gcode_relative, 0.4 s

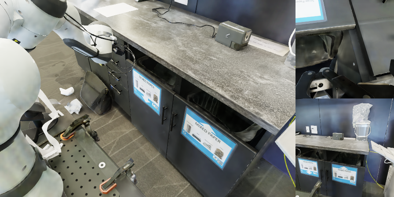R 656 577 -68, 78 21 -59, -8 97 24, 88. Camera 86 -315 480, 49 55 -68, 74 -67 0

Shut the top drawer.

M2
